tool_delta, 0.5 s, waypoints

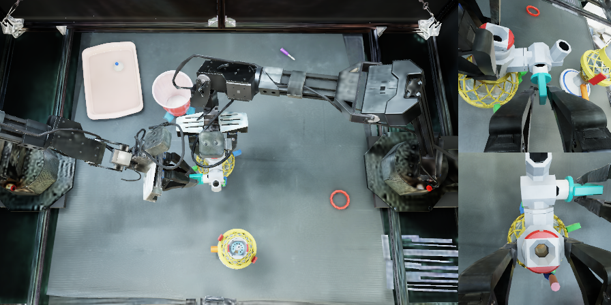R -27 826 228, 3 87 -50, -100 1 -6, 46. L -74 814 167, 88 45 -15, 5 -40 -92, 7. Camera 934, 1 96 27, 100 -1 0

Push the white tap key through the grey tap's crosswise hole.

R500500500500500500454 L507500512500500500493
